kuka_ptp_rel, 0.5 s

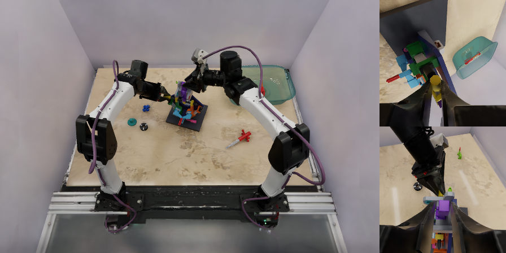R joints 27 101 93 -9 -44 -16, 404 25 305, 29 93 -22, 96 -29 6, 25. L joints -13 107 94 -46 18 -86, 432 117 173, 39 -41 -83, 82 -26 51, 13. Camera -155 12 954, 48 0 -87, 0 -100 0

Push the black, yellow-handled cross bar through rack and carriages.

R: PTP_REL {A1 -1.43, A2 -1.70, A3 -1.28, A4 -0.69, A5 -1.38, A6 -0.47}
R: GRIP(24.5)
L: GRIP(0.0)
